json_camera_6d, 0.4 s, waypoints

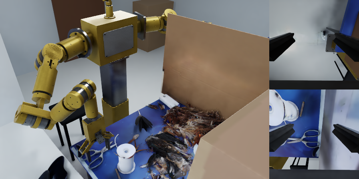R -165 307 1003, 2 84 54, -75 37 -55, 91. L 481 -91 1591, 1 82 58, -74 40 -55, 91. Camera 966, 0 -83 -56
{"right": {"position": [-0.165, 0.307, 1.003], "rotation": [0.660, 0.393, -0.641, -0.751, 0.372, -0.545], "gripper": 0.091}, "left": {"position": [0.481, -0.091, 1.591], "rotation": [0.676, 0.417, -0.607, -0.737, 0.399, -0.546], "gripper": 0.091}}

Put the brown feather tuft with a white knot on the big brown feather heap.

{"right": {"position": [-0.174, 0.255, 1.002], "rotation": [0.660, 0.393, -0.641, -0.751, 0.372, -0.545], "gripper": 0.059}, "left": {"position": [0.481, -0.091, 1.591], "rotation": [0.676, 0.417, -0.607, -0.737, 0.399, -0.546], "gripper": 0.091}}
